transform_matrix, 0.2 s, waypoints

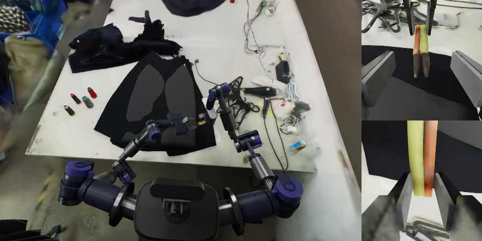R 533 -151 153, 0 -1 -100, 93 37 0, 22. L 493 -63 178, 32 -80 -51, -93 -38 0, 57. Camera -99 -10 1327, 47 2 -88, 7 -100 1
right matrix: -0.373 0.928 0.001 0.533 0.928 0.373 -0.007 -0.151 -0.006 -0.002 -1.000 0.153; gripper: 0.022
left matrix: 0.192 -0.926 0.324 0.493 -0.468 -0.377 -0.800 -0.063 0.863 0.002 -0.506 0.178; gripper: 0.057

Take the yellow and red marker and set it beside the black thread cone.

right matrix: -0.370 0.929 -0.005 0.531 0.929 0.370 -0.008 -0.152 -0.006 -0.007 -1.000 0.151; gripper: 0.000
left matrix: 0.184 -0.929 0.321 0.496 -0.459 -0.370 -0.808 -0.069 0.869 0.002 -0.495 0.176; gripper: 0.044
